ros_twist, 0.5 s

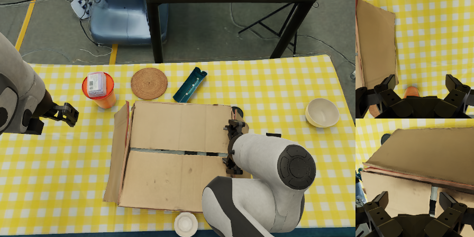R 447 -164 194, 39 14 -91, -92 6 -38, 85. L 482 300 305, 0 7 -100, 6 100 7, 85. Camera 249 -17 878, 38 -1 -92, -1 -100 0

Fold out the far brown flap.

right_twist: {linear: {x: 0.015, y: -0.001, z: -0.001}, angular: {x: -0.01, y: -0.08, z: 0.01}}
right_gripper: {position: 0.085}
left_twist: {linear: {x: 0.000, y: 0.000, z: 0.000}, angular: {x: 0.00, y: 0.00, z: 0.00}}
left_gripper: {position: 0.085}
